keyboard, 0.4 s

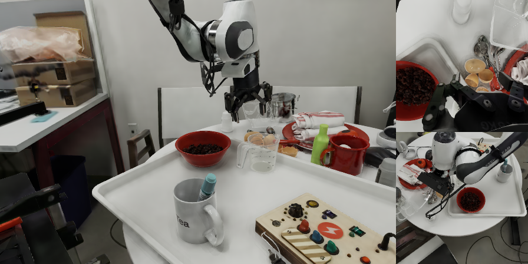R 145 301 799, 12 98 14, 96 -15 23, 79. Camera 396, -2 39 92, 100 6 0

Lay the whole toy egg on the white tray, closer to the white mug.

> d5 f30 w4 q3 l1
